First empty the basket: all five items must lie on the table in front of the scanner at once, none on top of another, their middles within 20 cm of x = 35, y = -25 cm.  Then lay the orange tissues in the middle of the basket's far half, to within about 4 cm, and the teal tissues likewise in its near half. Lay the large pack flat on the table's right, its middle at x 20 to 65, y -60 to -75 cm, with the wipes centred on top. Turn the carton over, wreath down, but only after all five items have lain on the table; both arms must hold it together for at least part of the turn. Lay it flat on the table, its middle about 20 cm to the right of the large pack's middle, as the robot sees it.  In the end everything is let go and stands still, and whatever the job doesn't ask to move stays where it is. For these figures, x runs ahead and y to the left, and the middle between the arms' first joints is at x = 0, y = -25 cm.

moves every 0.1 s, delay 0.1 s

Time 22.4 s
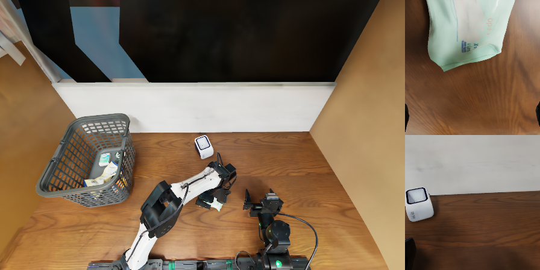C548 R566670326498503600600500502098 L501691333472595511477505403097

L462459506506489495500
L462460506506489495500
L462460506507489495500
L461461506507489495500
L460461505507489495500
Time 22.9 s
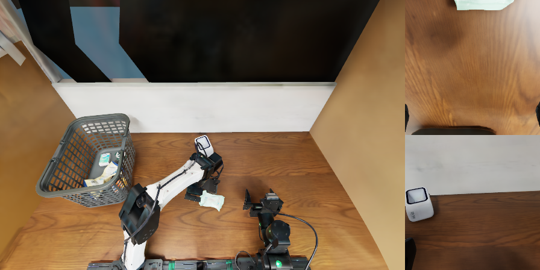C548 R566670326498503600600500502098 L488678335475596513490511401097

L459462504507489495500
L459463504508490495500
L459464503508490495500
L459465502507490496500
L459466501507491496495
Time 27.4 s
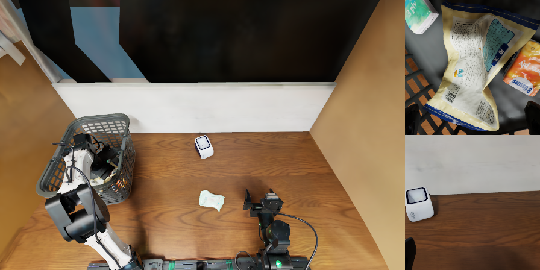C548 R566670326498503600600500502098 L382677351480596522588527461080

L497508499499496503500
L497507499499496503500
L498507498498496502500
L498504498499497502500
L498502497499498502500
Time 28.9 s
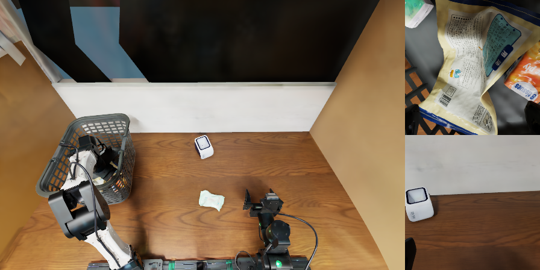C548 R566670326498503600600500502098 L382681351477596519589528463080

L500497501
L500497501
L500497501
L500497501
L500497501
L500497501
L500497501
L500497501
L500497500
L500497500
L500497500
L500497501
L500498500
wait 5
L498507501502501500495
L496514502504503499495
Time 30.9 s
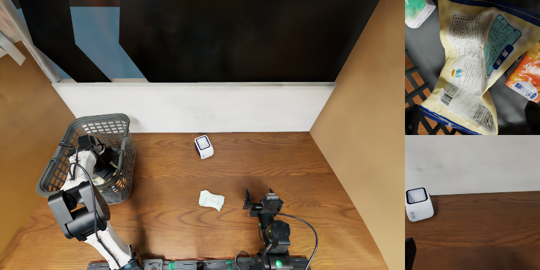C548 R566670326498503600600500502098 L381680352476595521588530464077

L496526500504505498500
L496535499503507496500
L493539499501505496500
L492541500500504496500
L494546503498503495500
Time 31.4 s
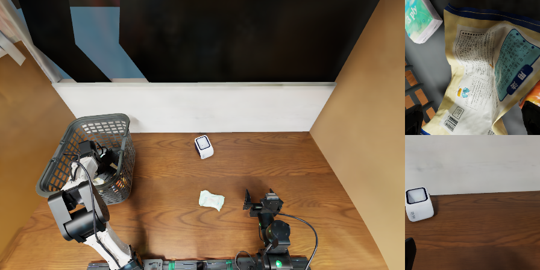C548 R566670326498503600600500502098 L378687356474591532585537463075

L496553500495502494500
L494549496493501495500
L493547490491499497500
L491540490492499498500
L491541490492499498500
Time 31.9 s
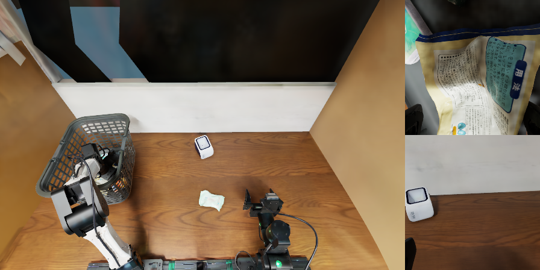C548 R566670326498503600600500502098 L378694360479591536585535461075

L491543489491499498500
L491541488491498498495
L491540487491498499495
L491538486491498499490
L490538485490498499490
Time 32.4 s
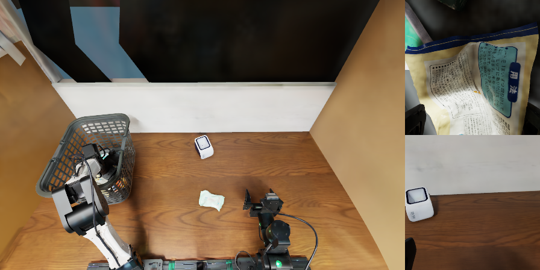C548 R566670326498503600600500502098 L378695361480591537585535461067

L491538484490498499490
L491537484490498499490
L491537484490497499490
L490537483490497500490
L490536483490497500490
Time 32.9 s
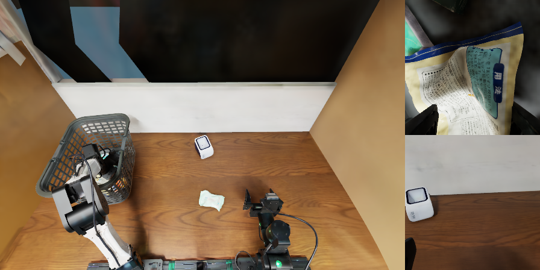C548 R566670326498503600600500502098 L379695362481591538585534461048

L490536482489497500490
L490536482489497500490
L490536482489497500490
L490535482489497500490
L490535482489497500490
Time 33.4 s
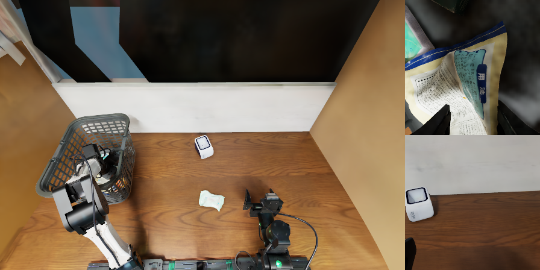C548 R566670326498503600600500502098 L379696362481591538585534461030

L490534482490497500490
L490534482490497500490
L490534482490497500490
L491534482489497500490
L491534481489497500490
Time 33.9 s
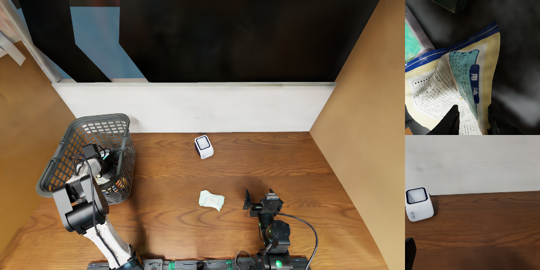C548 R566670326498503600600500502098 L378696362481590538585535461019

L491534482489497500495
L491534482489497499495
L491529481489497499495
L491524482490497499505
L491517482490497499500
L490510483490497500500
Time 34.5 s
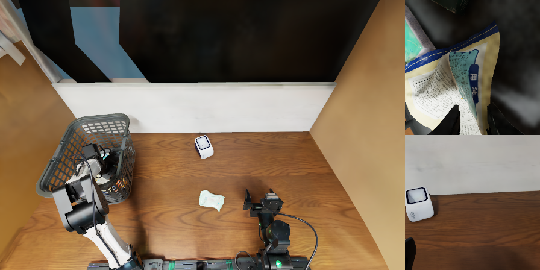C548 R566670326498503600600500502098 L378696362480591537585535460019

L490511483491497500500
L491513486493497500500
L491514487493497499505
L491514487493497499500
L491514487494497499500
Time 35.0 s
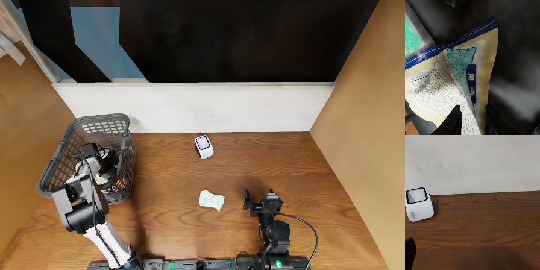C548 R566670326498503600600500502098 L378695361480592534585534460016

L491515488494497499500
L492515488494498499500
L492515489495498500500
L493515490495498500500
L494515490495498500500
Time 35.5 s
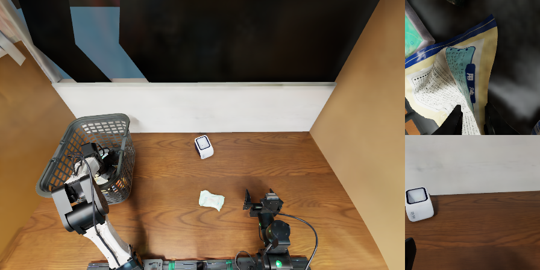C548 R566670326498503600600500502098 L378694360481592534585533459016

L493515490495498500540
L493515490495498500540
L494515490495498500540
L497512492496499500520
L498511493496499500509
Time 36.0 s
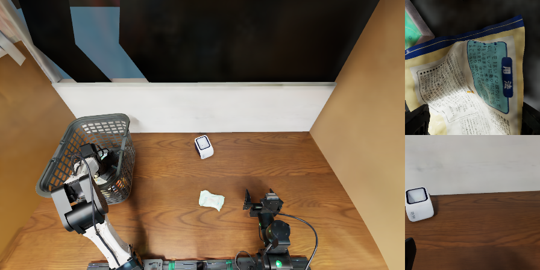C548 R566670326498503600600500502098 L376696359480592533586532460074

L499510494496499500500
L499510494496499500500
L499509494496499500500
L501502497497499500500
L504496500497499500500
L507484498497499501500
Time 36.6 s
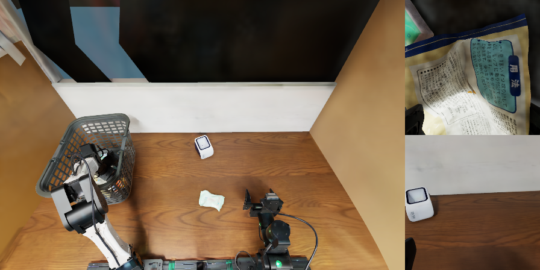C548 R566670326498503600600500502098 L376696359481593531586531460074

L510474496
L513466492
L514456491504501502500
L514449489508502502500
L515449485509503502500
